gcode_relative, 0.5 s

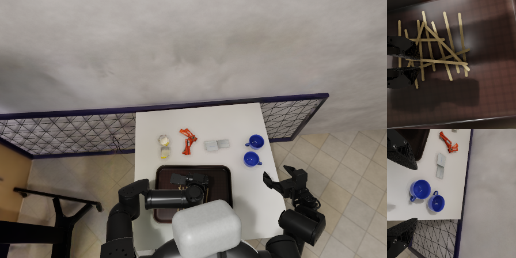R 377 -351 245, 79 19 -59, 24 -97 1, 92. L 322 0 30, 0 0 -100, 96 -26 0, 12. Camera 73 20 1316, 44 -1 -90, -4 -100 -1

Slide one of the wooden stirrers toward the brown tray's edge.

T2 G91 G1 X-9.7 Y-9.6 Z0.4 A-0.2 B-0.1 C-1.1 S12.8
